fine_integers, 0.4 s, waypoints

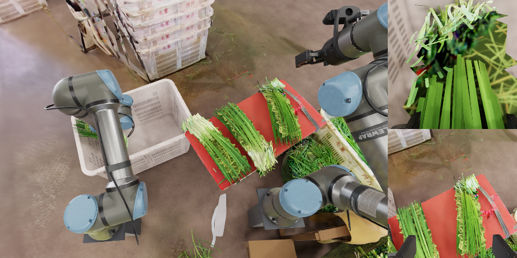R 374 -415 871, 50 2 -87, 1 -100 -1, 88. L 546 510 192, -23 56 -79, -93 -37 0, 86. Camera -119 -15 1387, 48 -1 -88, -7 -100 -2
37402,-41543,87099,-30197,-77,-8071,8759,54636,50966,19191,-22178,14993,7556,8551

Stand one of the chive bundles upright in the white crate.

37402,-41542,87104,-30196,-77,-8072,8760,54526,50955,18546,-22018,15019,7724,4952
